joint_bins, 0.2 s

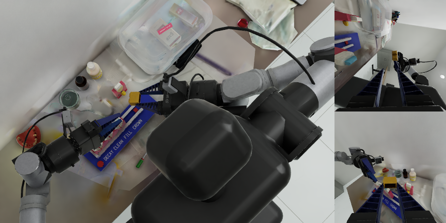R joints -1 -67 47 -138 52 17 13, 309 -62 233, 69 69 -21, 64 -72 -25, 36. L joints -37 54 -49 -85 148 61 96, 311 24 227, -9 -98 -19, 16 -20 97, 40. Camera 55 67 1439, 14 -13 -98, -69 -72 0

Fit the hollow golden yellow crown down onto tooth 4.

128 128 128 127 128 128 128 0 129 111 135 146 128 142 124 101
